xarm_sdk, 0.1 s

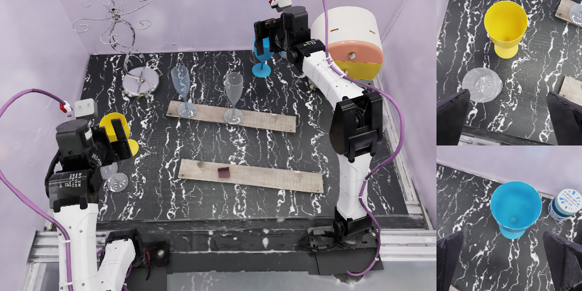R 602 -162 220, 88 23 -41, 26 -97 1, 91. L 233 325 258, 81 10 -58, 15 -99 2, 90. Camera -174 47 962, 47 -1 -88, -8 -100 -3
right.set_servo_cartesian([601.9, -162.0, 220.4, 178.2, -65.5, 16.6])
right.set_gripper_position(847)
left.set_servo_cartesian([232.6, 325.5, 257.7, 177.6, -54.5, 10.4])
left.set_gripper_position(844)

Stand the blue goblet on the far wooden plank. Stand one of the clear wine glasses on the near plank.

right.set_servo_cartesian([613.0, -171.1, 212.3, 179.8, -66.8, 12.3])
right.set_gripper_position(849)
left.set_servo_cartesian([204.0, 345.5, 237.6, 178.9, -47.8, 12.1])
left.set_gripper_position(850)
